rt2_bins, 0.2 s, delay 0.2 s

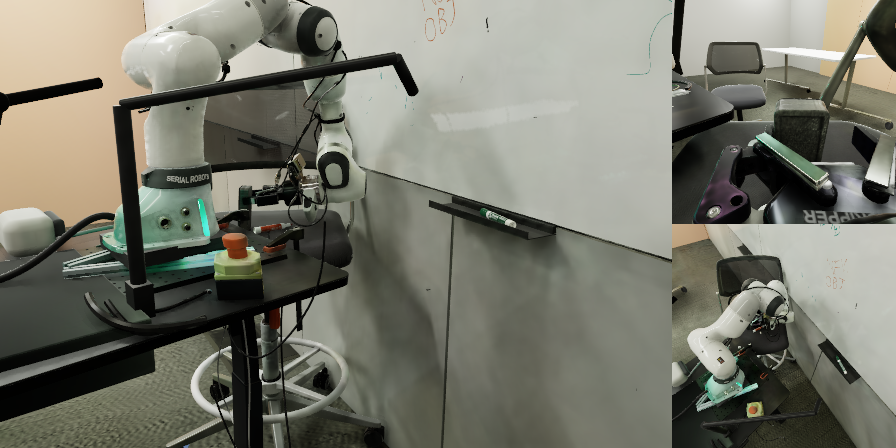R 341 335 12, -72 68 -12, 69 73 0, 88. Camera -445 -1053 385, 60 75 -28, 78 -63 0

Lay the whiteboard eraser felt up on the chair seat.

0 128 128 128 127 127 128 1
